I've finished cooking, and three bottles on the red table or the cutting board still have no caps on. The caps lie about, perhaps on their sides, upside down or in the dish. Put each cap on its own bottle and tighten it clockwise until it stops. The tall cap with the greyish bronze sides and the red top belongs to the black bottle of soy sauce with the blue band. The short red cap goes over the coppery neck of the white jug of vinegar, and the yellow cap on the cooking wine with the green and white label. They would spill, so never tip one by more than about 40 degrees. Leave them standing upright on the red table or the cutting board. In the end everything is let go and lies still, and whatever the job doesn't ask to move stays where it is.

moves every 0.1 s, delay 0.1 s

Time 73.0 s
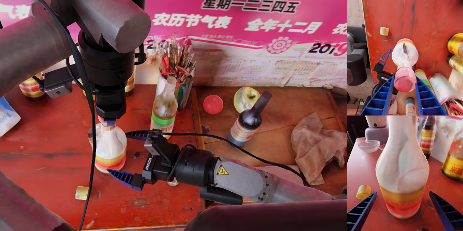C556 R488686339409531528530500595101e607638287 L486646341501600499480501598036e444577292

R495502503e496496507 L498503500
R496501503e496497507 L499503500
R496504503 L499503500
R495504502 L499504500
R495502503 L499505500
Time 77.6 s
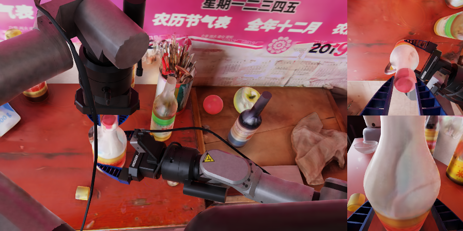C556 R481688342409531529530500595084e598636290 L485652340501600500600500490036e443578292

L498501500500528500490
L499501500500504500490
hold
hold
hold
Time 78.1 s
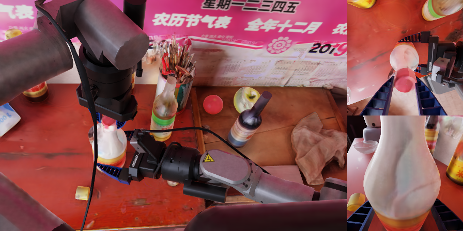C556 R481688342409531529530500595084e598636290 L485652340501600500594499467036e443578291

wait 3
L499501500500509500490
L498501500500517500490
L498501500500528500490
L498501500500537500490
L498501500500521500490
L499501500500504500490
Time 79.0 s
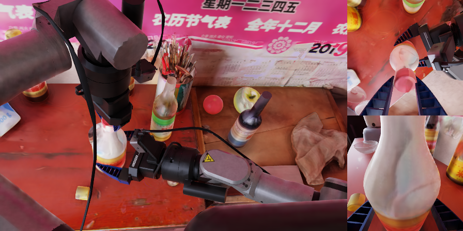C556 R481688342409531529530500595084e598636290 L485652340501600500570499429036e443578291

hold
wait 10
L499501500500508500490
L498501500500517500490
L498501500500529500490
L499501500501538500490
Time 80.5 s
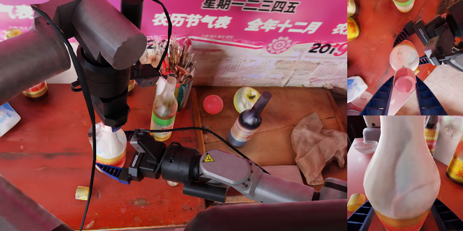C556 R481688342409531529531501595084e598636290 L484653340501600500549499413037e443578291

L501500500501522500490
L503500500500504500490
L504500500
L504500500
L504500500
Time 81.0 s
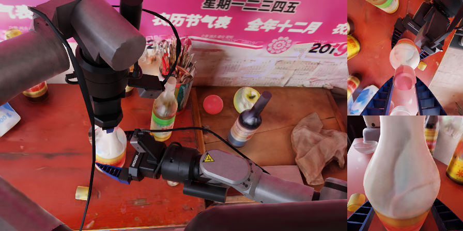C556 R482688342409531529531501595084e598636290 L483653340500600500533500405036e442578291

L504500500
L504500500
L504500500
L504500500
L504500500
L504500500
L504500500
L504500500
R500500500501499500519 L504499500500501499524
R500499500501499500519 L504498500500501499524
R505495499500500500515 L503494501500501499519
R508489499 L500489501
